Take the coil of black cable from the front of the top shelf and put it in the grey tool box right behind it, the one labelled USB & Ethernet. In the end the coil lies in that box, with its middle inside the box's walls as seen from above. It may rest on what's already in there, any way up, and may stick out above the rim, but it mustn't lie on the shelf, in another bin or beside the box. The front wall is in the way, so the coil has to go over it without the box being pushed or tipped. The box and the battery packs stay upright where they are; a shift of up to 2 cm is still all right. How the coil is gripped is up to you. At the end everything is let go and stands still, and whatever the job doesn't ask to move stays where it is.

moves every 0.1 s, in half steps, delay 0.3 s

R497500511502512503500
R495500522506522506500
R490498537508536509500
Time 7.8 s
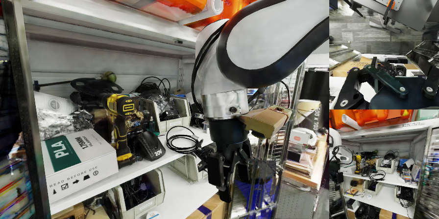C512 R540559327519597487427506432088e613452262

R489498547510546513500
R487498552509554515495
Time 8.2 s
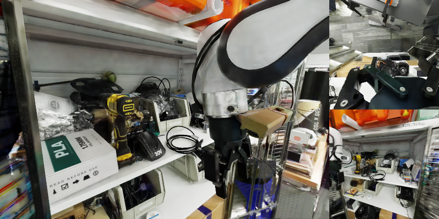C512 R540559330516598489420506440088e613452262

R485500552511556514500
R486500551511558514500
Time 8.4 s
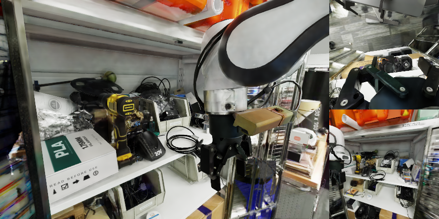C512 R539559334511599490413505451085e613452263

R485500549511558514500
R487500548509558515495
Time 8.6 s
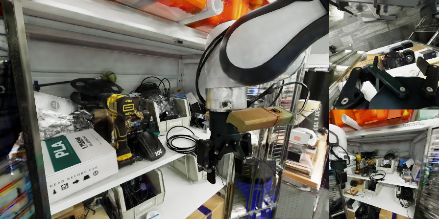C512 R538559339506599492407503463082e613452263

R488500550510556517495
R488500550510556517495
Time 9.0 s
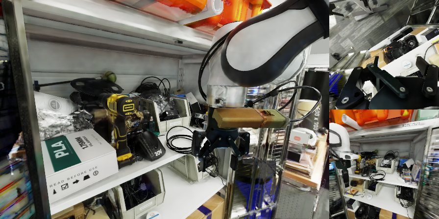C512 R536558346498600498400498490079e613452264

R488502550511556514500
R488502550511556514500
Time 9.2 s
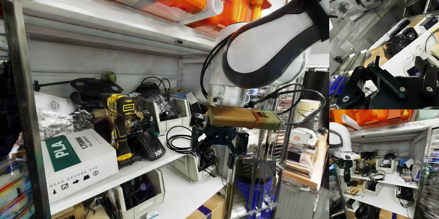C512 R535558350494600502400494504076e612452264

R489502551511556514500
R489500551513556513494
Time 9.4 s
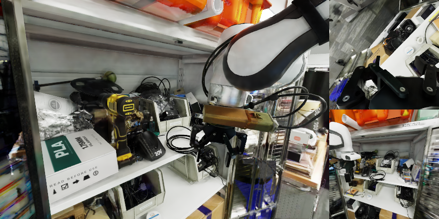C512 R534558354491599505402490517075e612452265

R492502552513556513494
R493502554512556512494
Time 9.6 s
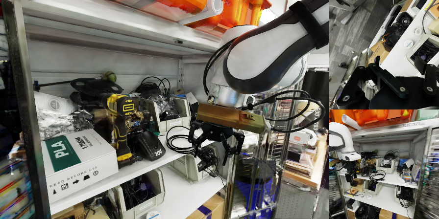C512 R533557358488599510406486530075e612452265

R493502554512556512500
R491502555512554512500
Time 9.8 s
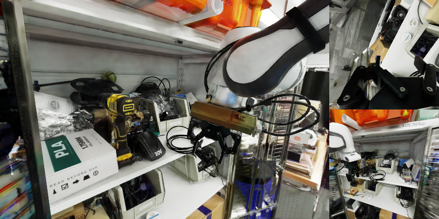C512 R532557362486598514412481543072e611452266

R490500556513554513500
R488498557513554513500
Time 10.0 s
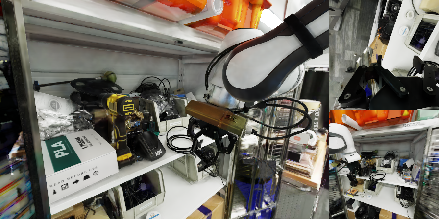C512 R531557366485597519419477554068e610452267

R486498558513554513500
R484496559513556513494
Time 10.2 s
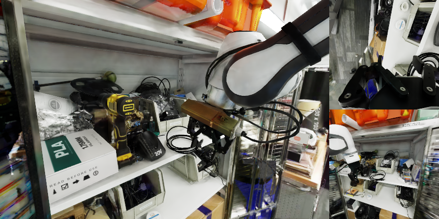C512 R531557370485596524428473564068e609452268

R483496560513556513494
R486496546509540511500
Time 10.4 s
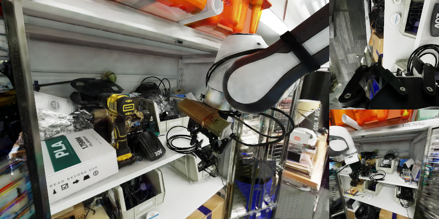C512 R530557373485594529438468572068e609452270

R485496544506536510500
R487496543506534510500
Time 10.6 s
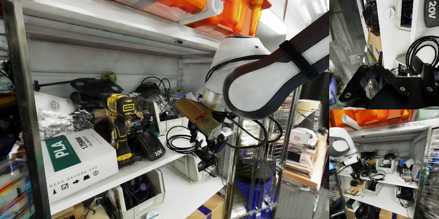C512 R530557377487593535450464579064e608452271

R487494543508534509500
R488496533505524509500
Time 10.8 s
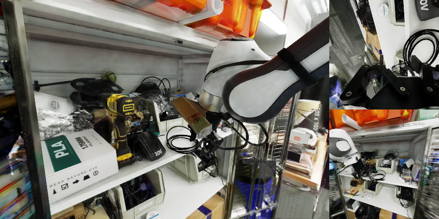C512 R529557380489592538459461583062e607453273

R487498529504520507500
R489498528504520507500
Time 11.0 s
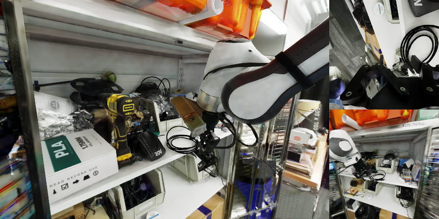C512 R529557382490591540467459585062e606453275

R490496530506520506500
R490496530506522506500
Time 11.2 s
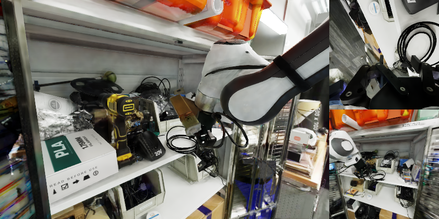C512 R528557384491590542473457586062e606453276

R490496530506522506500
R491496524503518505500
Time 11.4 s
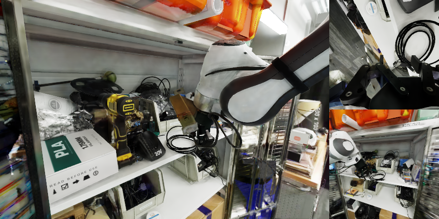C512 R528557385492590543478456587062e606454278

R494498518502512503500
R497498514501508502500
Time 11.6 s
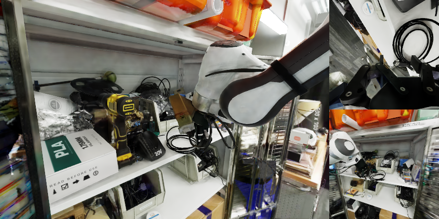C512 R528556387493589545483454587062e605454279

R499498510
R498496508
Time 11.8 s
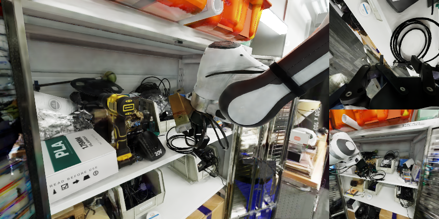C512 R527556388493588546487453587062e605454280

R498496508
R500496507
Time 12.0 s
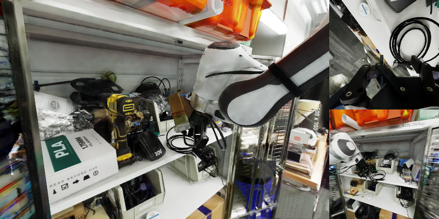C512 R527557388493588546488453588062e605454280

R500498504
hold
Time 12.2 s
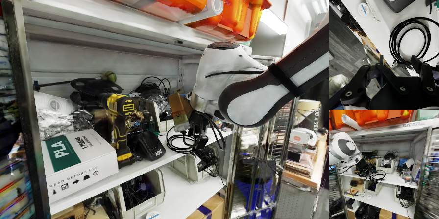C512 R527556389493588547489453588062e605454280

hold
hold
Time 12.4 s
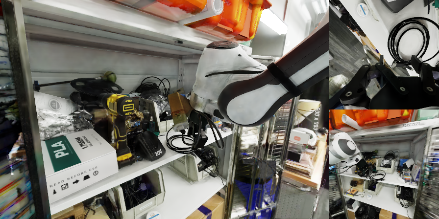C512 R527556389494588547489453587062e605454281

hold
hold
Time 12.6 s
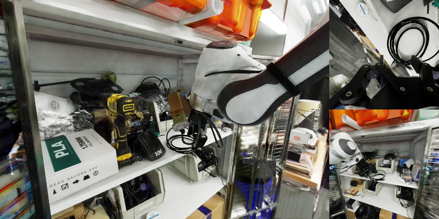C512 R527556390494588547489453588062e605454281

R501522509500490500500
R500538519500484500500
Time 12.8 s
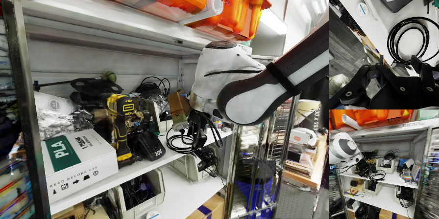C512 R527556390494588547489453588062e605454281

R499544522500482500500
R496546524501482502500
R493542523501484502500
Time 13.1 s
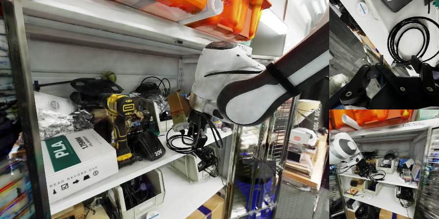C512 R527557390494588547488453588062e605455282

R492534521501488502500
R491526520499490503500
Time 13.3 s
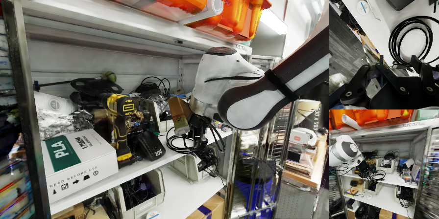C512 R527560391493588546485453587062e604455284

R491520520500492504500
R492516517502492503500
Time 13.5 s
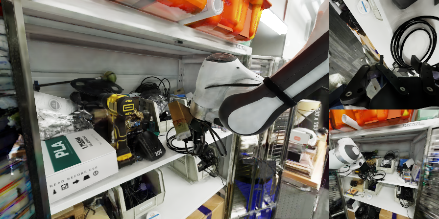C512 R527564392493589546483454587062e604456287

R494516518502492503500
R495518515502494503500
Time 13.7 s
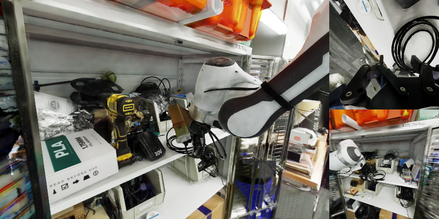C512 R527566393492589545482454587062e604457289

R494516513502494503500
R495510510502496503500
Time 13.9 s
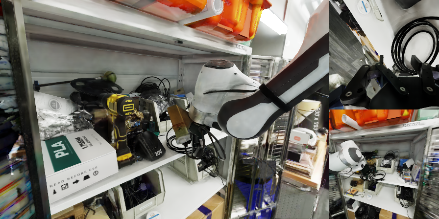C512 R527567394492589545481454587062e604457291

R494506509
R494502506
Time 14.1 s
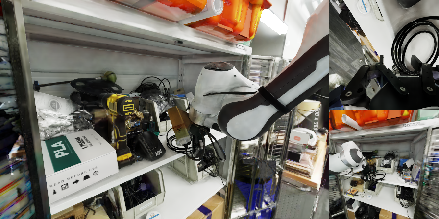C512 R527568395492589545480454587062e603458292

R493500504
R495500503503498505460
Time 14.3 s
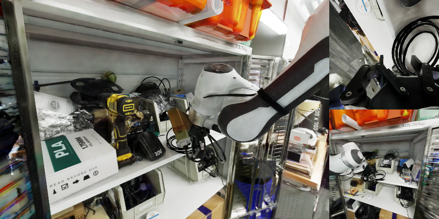C512 R527569395492589545480454587062e603458293

R495500503502498503460
R496502500500498504460
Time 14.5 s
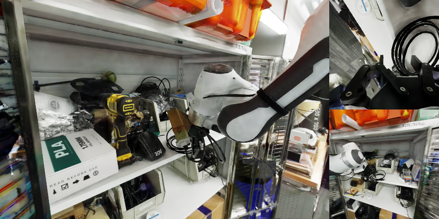C512 R526569396492589545480454587062e603458293

R496502498499498503460
R498502497501498502461
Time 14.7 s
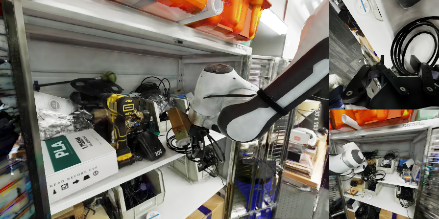C512 R526569396491589546480454586054e603458293

R500500496500498500470
R502502492499500498476
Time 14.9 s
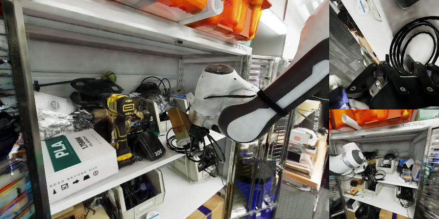C512 R526569397490588546480453586035e603459294

R502502492499500498476
R502502492499500498476
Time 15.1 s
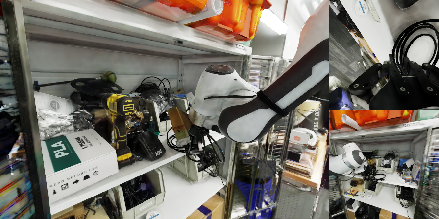C512 R526569397489588546480453586025e603459294

R502502492
R502502492
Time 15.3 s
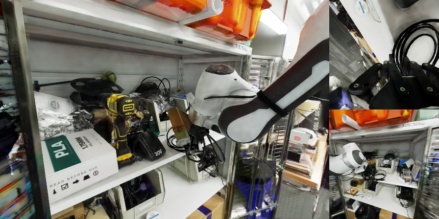C512 R526569397489588546480453586025e603459294

R502502492
R502502492
R502502492
R502502492
R502502492
R503502493
R502502496
R502502496
R503502498
